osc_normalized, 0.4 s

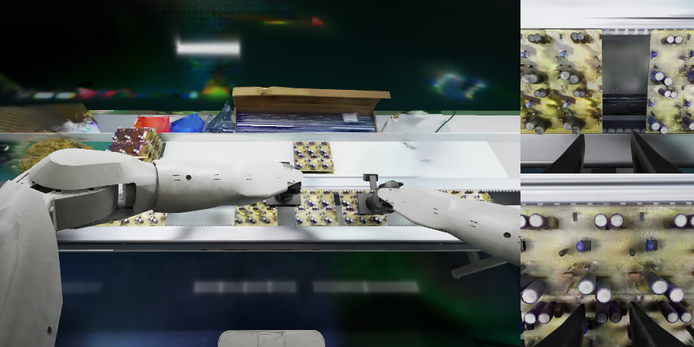R 550 -319 16, 26 -1 -97, -1 -100 0, 36. L 536 -15 102, 22 -1 -98, 0 -100 0, 36. Base. Head 0 58. Camera 161 58 861, 54 -1 -84, 0 -100 0

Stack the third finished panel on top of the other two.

[0.000, 0.000, 0.000, 0.000, 0.000, 0.000, 1.00, 0.000, 0.000, 0.000, 0.000, 0.000, 0.000, 0.18, 0.000, 0.000, 0.000, 0.000, 0.000]
